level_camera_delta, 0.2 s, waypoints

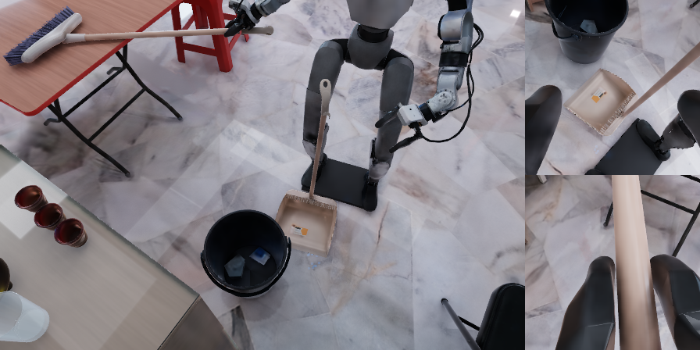R -145 775 1050, -82 58 -4, -5 1 100, 20. L 318 832 637, -74 66 -13, -38 -24 89, 68. Camera 1501, -3 85 53, 100 4 0

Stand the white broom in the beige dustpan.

R497482500500500510480 L500500500500500500502
